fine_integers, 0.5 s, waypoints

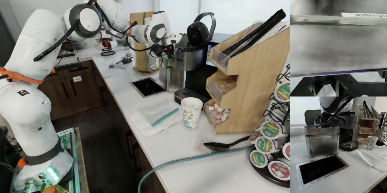R 772 272 139, 34 5 -94, 22 97 13, 61. Camera 201 -553 482, 33 80 -49, 90 -43 -8
77245,27162,13922,3423,27843,1276,6051

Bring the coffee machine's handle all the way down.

73826,27838,25171,1100,26367,-44,6036
